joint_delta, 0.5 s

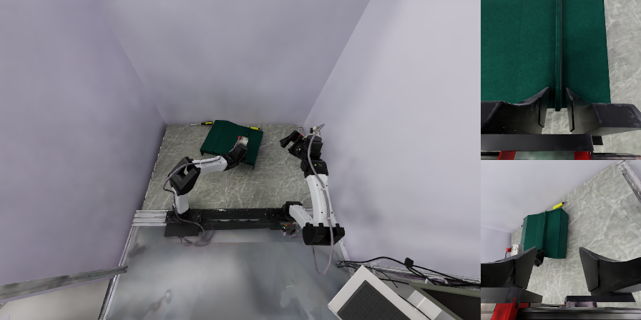R joints -3 54 61 -32 -7 33, 309 -278 313, 91 7 -42, -18 -82 -54, 87. L joints -49 109 72 -1 -27 -17, 375 -27 114, 80 -23 -55, -30 -95 -3, 34. Camera -173 5 965, 51 -3 -86, -2 -100 3

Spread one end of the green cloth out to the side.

L505504506509514499492
